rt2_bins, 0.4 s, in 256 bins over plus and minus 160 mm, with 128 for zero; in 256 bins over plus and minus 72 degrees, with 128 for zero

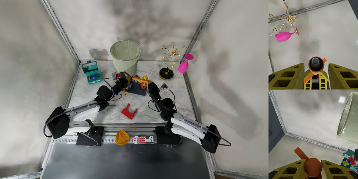R 247 -120 344, 86 41 29, 34 -4 -94, 18. L 269 3 347, 60 -76 24, -33 4 94, 29. Camera -172 -11 952, 51 -2 -86, 0 -100 2

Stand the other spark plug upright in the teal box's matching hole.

0 128 128 128 128 128 128 255 131 125 129 128 128 128 174
